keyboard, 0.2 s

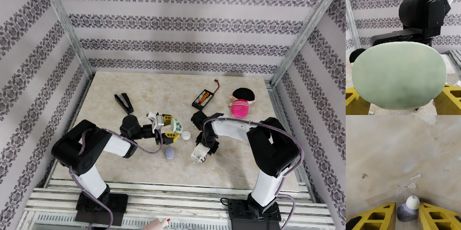R 159 823 366, 1 100 -2, -82 2 57, 20. L 17 649 387, 99 -4 12, 12 2 -99, 58. Camera 837, 0 82 57, 100 -1 0

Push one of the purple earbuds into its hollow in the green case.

R> r5 x2 L> x7
